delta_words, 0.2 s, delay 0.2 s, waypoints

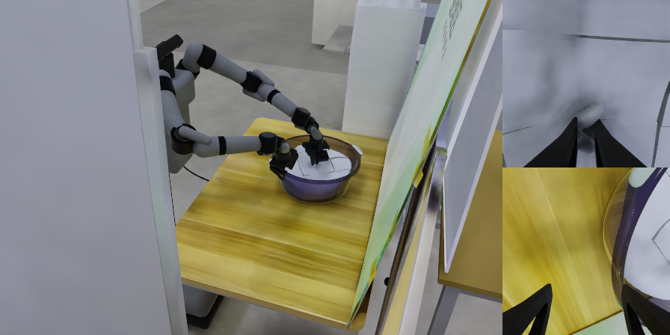R 134 1047 1495, 17 96 24, 55 -29 78, 59. L 272 1131 1689, 2 100 0, -98 2 -20, 14. Camera 1250, 0 56 83, 100 0 0

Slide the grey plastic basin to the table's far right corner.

R right 0 tipaway 0 open 1 L right 3 up 97 away 6 tipleft 1 close 14
